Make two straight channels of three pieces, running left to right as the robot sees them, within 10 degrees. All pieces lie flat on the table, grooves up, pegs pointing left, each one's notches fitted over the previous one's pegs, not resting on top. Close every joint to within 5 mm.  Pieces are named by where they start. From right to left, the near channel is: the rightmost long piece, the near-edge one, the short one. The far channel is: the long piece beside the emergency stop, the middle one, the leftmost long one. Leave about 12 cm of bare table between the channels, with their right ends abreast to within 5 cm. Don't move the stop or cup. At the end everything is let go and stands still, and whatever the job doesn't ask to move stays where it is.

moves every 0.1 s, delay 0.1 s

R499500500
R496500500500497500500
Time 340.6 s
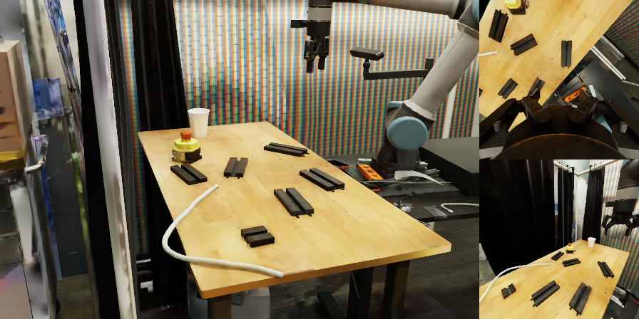C519 R563556628499600502554499584085

R491500500500494500500
R486500500500490500500
R481500500500488499500
R476501500500485499500
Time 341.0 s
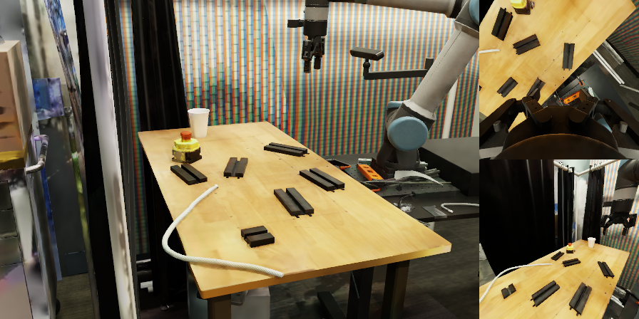C519 R560555628498600502547499588085

R471502499500482499500
R468503498500479500500
R464504497500476500500
R460506497500474500500
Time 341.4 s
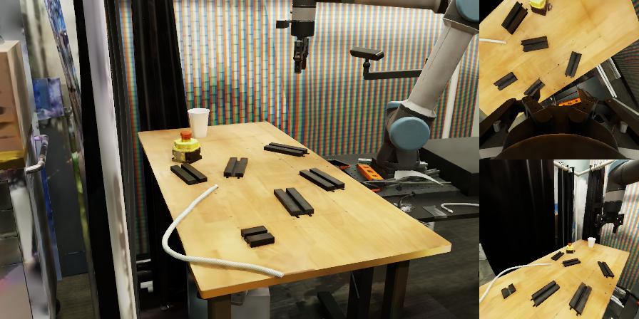C519 R549556628499600501525499597085

R456508496500473499500
R454511494500471499500
R452514493500470499500
R450517491500468499500
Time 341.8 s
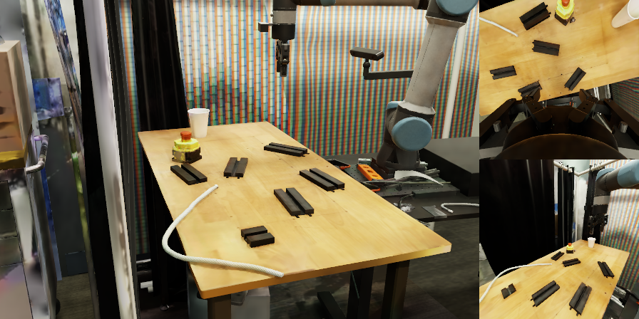C519 R533559627499600501490499600085

R448520490500468499500
R447523487500466499500
R447527486500466499500
R448530484500465499500
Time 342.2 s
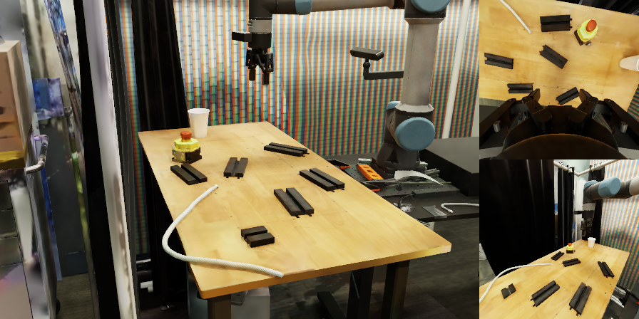C519 R514566623499600501451499587085

R448534483500465499500
R449536481500465500500
R451539479500466500500
R454541478500466499500
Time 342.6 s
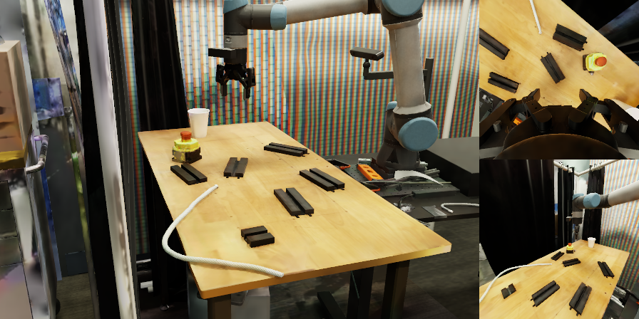C519 R495577617499600501418499558085

R456544477500467499500
R459545477500467499500
R462546477500469499500
R465546477500470499500
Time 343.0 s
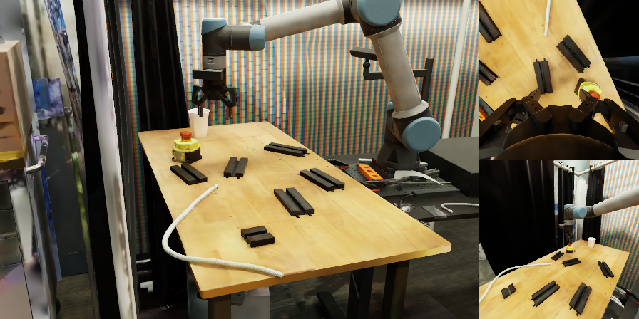C519 R479593609499600501402499519085

R468546477500472499500
R472545477500473499500
R476543478500475499500
R480540480500477500500
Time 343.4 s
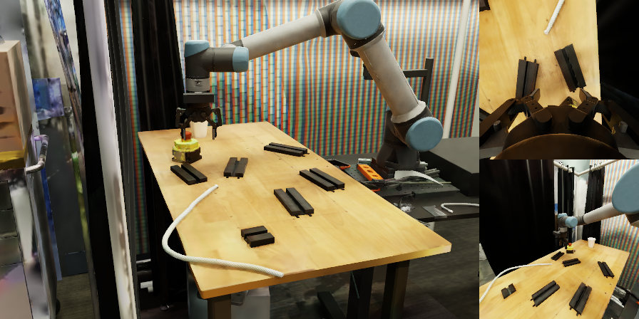C519 R467608601500600500401500484085

R483537482500480500500
R486534484500482499500
R488529486500485499500
R492524489500488499500
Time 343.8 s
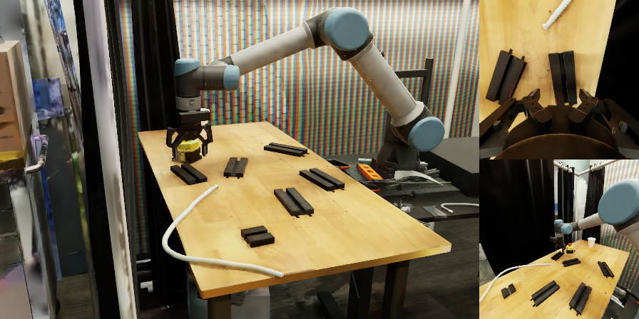C519 R461621594500600500408500460085

R494518491500491500500
R497512495500495500500
R499507497
R501504499
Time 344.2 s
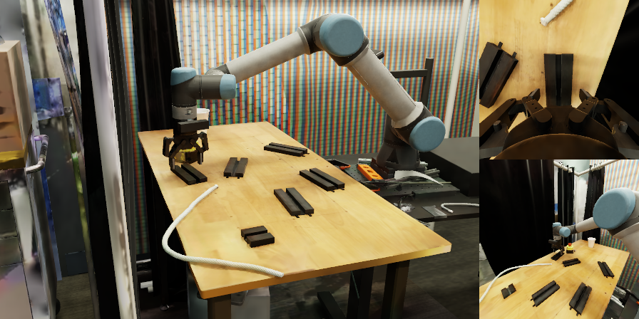C519 R459626592499600500413500451085

R502504499
R502504500
R502504500
R501503500
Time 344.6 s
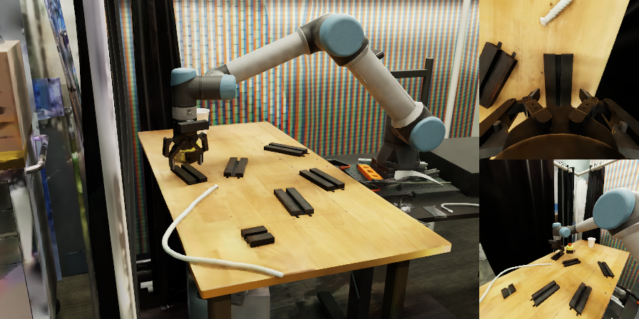C519 R459626592499600500413500451085

hold
hold
hold
hold
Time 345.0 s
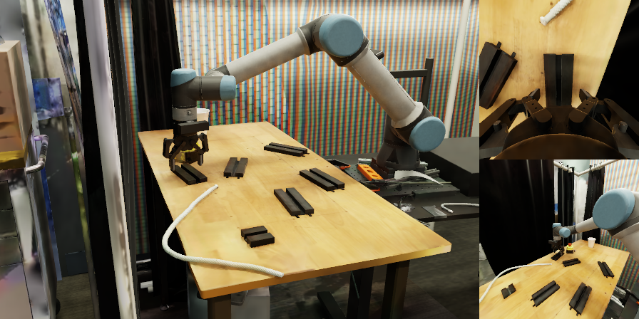C519 R459627592500600500413500451085

R502506499
R503511497
R504515497
R502510498
R501506499
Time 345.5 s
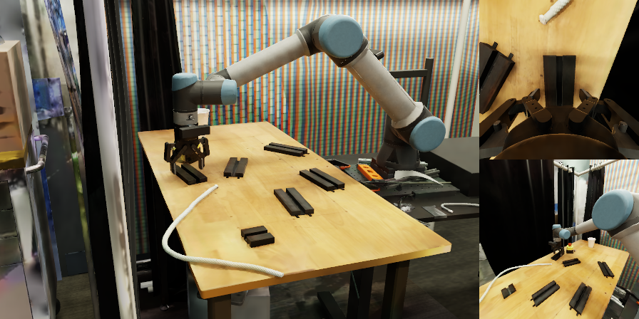C519 R460630591500600500413500451085

R500502499500500500473
R500501500500500500473
R500500500500500500475
R500500500500500500491
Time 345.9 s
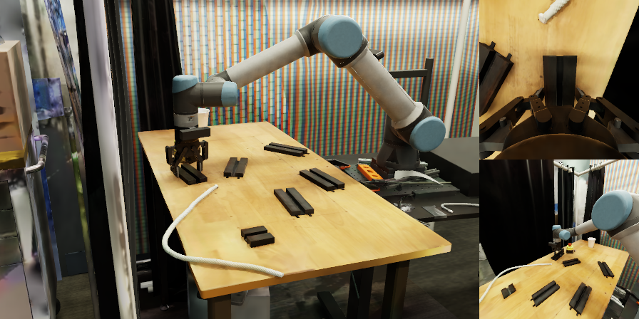C519 R460631591500600500413500451067

hold
hold
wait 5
R500486500500500500460
R500472500500500500460
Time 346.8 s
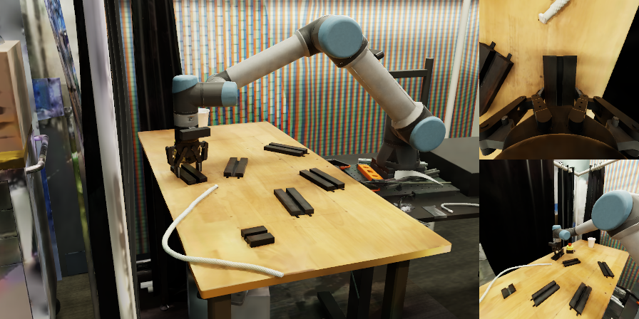C519 R460631591500600500413500451060

R517462497500508500460
R533462493500516500490
R546462490500522500490
R545461490500522501490
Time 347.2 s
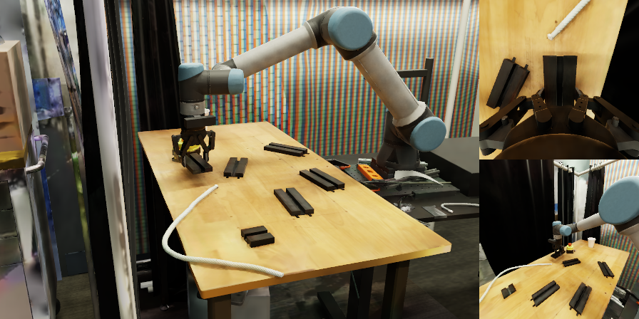C519 R468620589501600501408501462060

R546461490500522501490
R546461490500522501490
R546461490500522501490
R546462490500522501490
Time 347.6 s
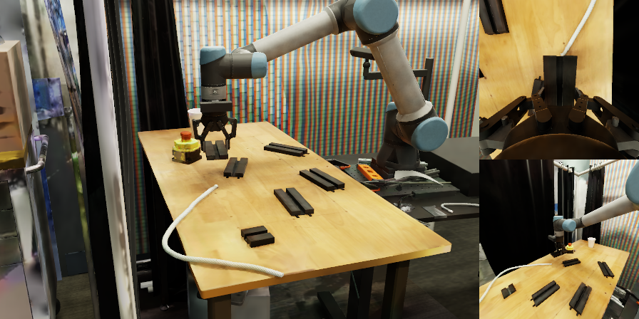C519 R484608586501600501401501489060

R530474493500514501490
R513487497500506501490
R500496500
R500496500
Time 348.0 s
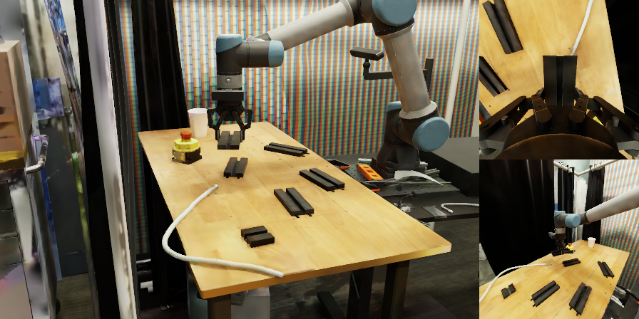C519 R494601584501600501400500505060

R500496500
R500496500
R500497500
R500498500
hold
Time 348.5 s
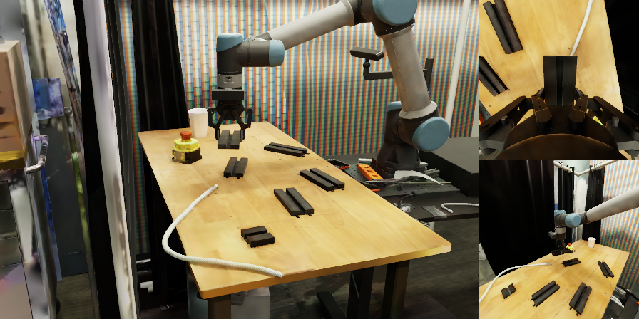C519 R494600584500600501400500505060

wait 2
R500500501
R499500503500502500490
R499502505500506500490
R498503509500510500490
R498505512499514500490
R497505516499516500490
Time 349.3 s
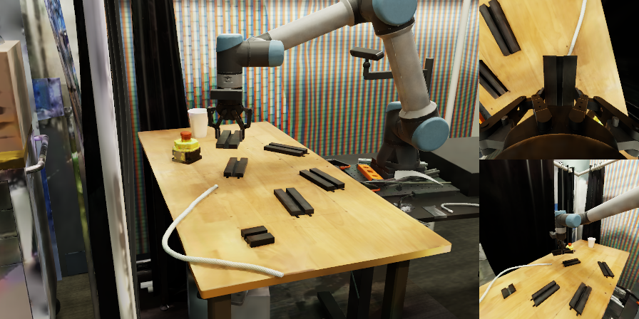C519 R494601586500600500401500513060

R497507518500519500490
R497507521500522500490
R497509523500525500490
R498510526500527500490
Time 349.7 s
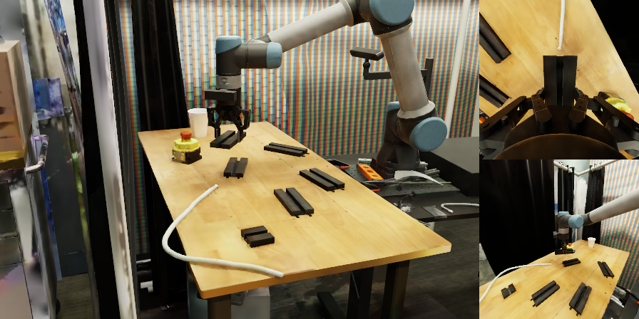C519 R493603592500600500407500537060

R498510527500529500490
R498511528500531499490
R498511529500532500490
R499512531500533500490
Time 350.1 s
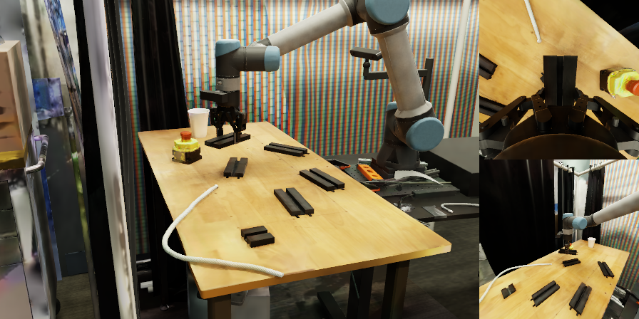C519 R492606600500600500423500564060

R500513532500535500490
R501512533499536499490
R502512533499537500490
R503513534500537500490
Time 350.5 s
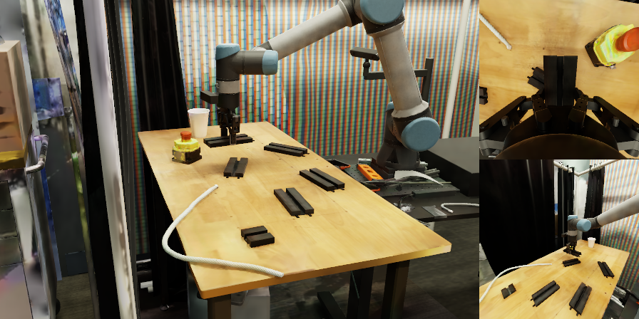C519 R492610611500600500457500590060

R503513533500537500490
R503512533500537500490
R504512533500537500490
R505512532500537500490
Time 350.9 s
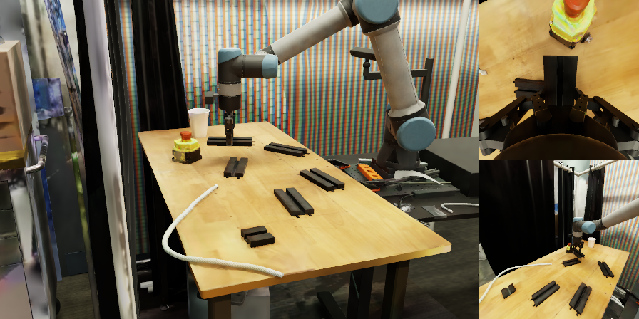C519 R493615625500600500508500600060

R506512531500536500490
R507511530500536500490
R507510529500535500490
R508510528499533500490
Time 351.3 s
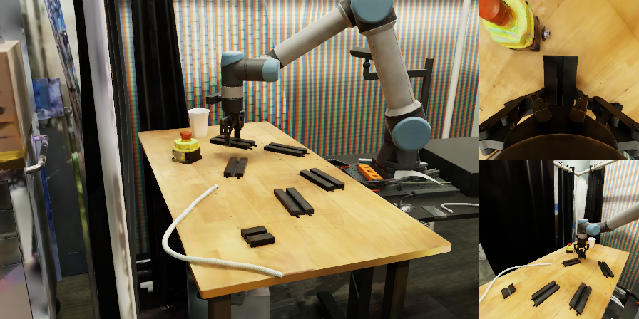C519 R495619636500600500551500586060

R508510527499531500490
R508509525500530500490
R507508523500529500490
R507508521500527500490
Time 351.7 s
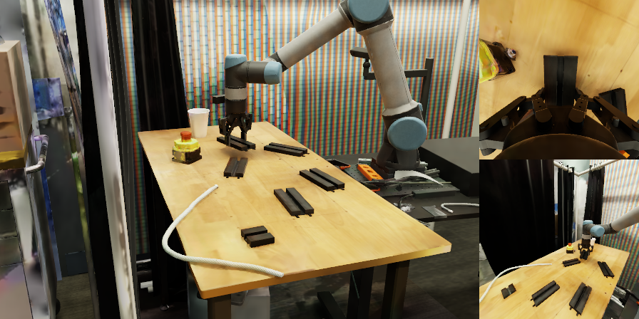C519 R498622645500600500580500559060

R507508520500524500490
R507507518500521500490
R506506515500518500490
R505504513500516500490
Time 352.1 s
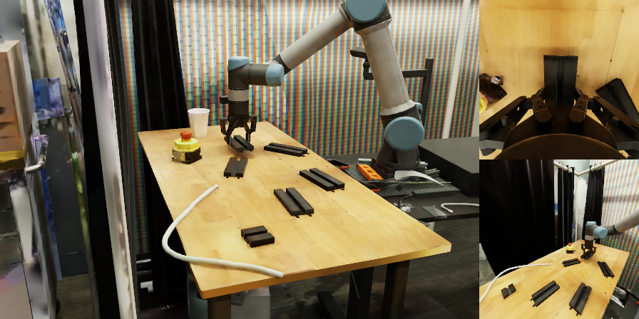C519 R500624652500600500594500533060

R504504510500513500490
R504503508500510500490
R502502505499506500490
R501501502
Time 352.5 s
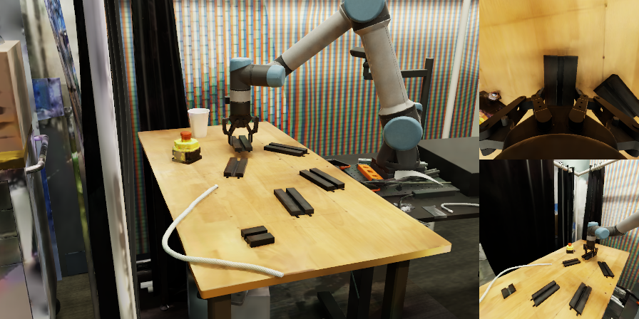C519 R502625655500600500598500519060

hold
hold
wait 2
R500507501500499500490
R500513501
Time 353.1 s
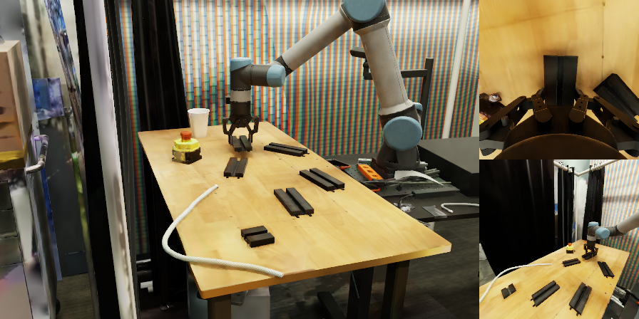C519 R502626655500600500598500517060

R501517500500498500490
R501513500
R501509500
R500506500
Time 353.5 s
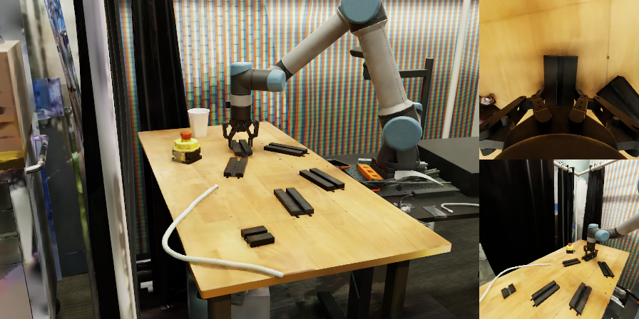C519 R502630655499600500598501519060

R501505500500500499525
R501504500500500499525
R501503500500500499525
R500502500500500500518
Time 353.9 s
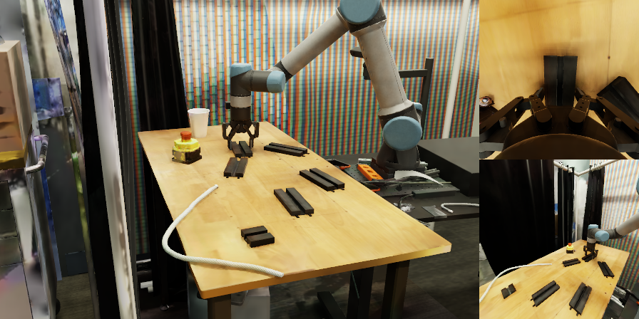C519 R502631656500600500598500519073

R500488500500500500505
R500474500
R515464509500492500500
R529465518500484500500
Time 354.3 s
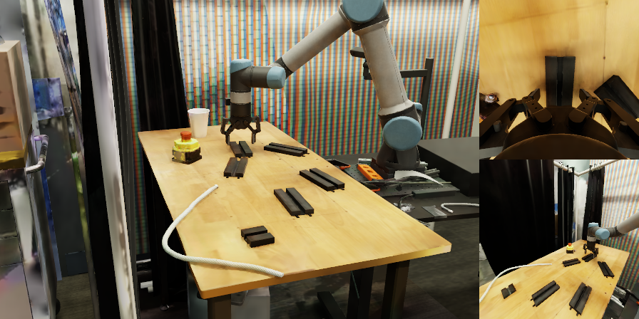C519 R502625656500600500598500520085

R525477516500486500500
R510489507500494500500
hold
hold
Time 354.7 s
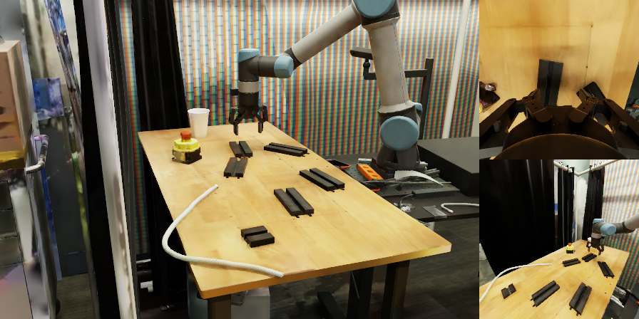C519 R509618660500600500595500532085

hold
R503500500500498500500
R510501499500494500500
R520503498500488500500
R530505497500483500500
R538507496500479500500
